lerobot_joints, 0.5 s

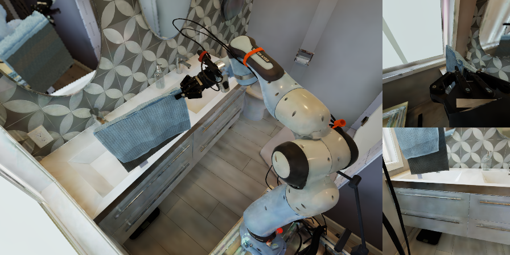R joints -11 -13 -15 -114 68 88 78, 521 22 460, 29 90 -31, 95 -31 0, 11. Camera -9 426 1043, 48 -43 -76, -67 -74 0
{"j1.pos": -10.9, "j2.pos": -13.0, "j3.pos": -14.7, "j4.pos": -114.1, "j5.pos": 67.7, "j6.pos": 88.2, "j7.pos": 77.9, "grip.pos": 13}

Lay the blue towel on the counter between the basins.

{"j1.pos": -11.8, "j2.pos": -17.1, "j3.pos": -14.4, "j4.pos": -119.6, "j5.pos": 72.1, "j6.pos": 99.0, "j7.pos": 79.0, "grip.pos": 0}
